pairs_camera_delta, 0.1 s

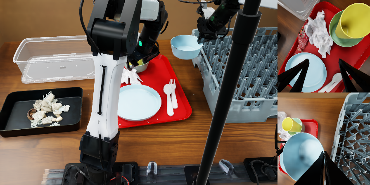R 233 -196 902, -28 39 88, 95 -2 32, 4. L -5 -107 901, -26 52 81, 74 -43 51, 74. Camera 626, 0 -75 -67

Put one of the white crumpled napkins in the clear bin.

R: rotation rx=+0.0 ry=+0.1 rz=+0.0 grip=-4 | L: position x=+1 y=+1 z=+1 rotation rx=+0.4 ry=+0.3 rz=-0.2 grip=+2
